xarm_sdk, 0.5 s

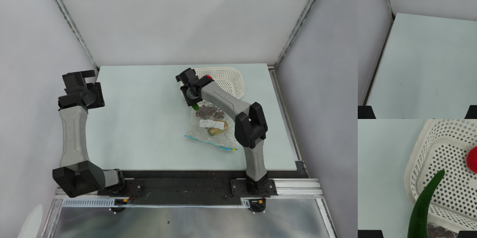R 394 -41 121, 49 13 -86, 40 -91 9, 25. L 317 382 246, 70 10 -71, 14 -99 0, 38. Camera -177 1 955, 50 3 -87, 0 -100 -3
right.set_servo_cartesian([393.8, -41.0, 121.5, 174.2, -30.1, 26.4])
right.set_gripper_position(285)
left.set_servo_cartesian([317.2, 381.8, 245.6, 179.9, -45.0, 8.4])
left.set_gripper_position(439)

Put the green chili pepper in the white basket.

right.set_servo_cartesian([493.4, -50.3, 117.5, 179.3, -32.6, 22.4])
right.set_gripper_position(0)
left.set_servo_cartesian([317.3, 381.7, 245.5, 179.9, -45.0, 8.5])
left.set_gripper_position(436)
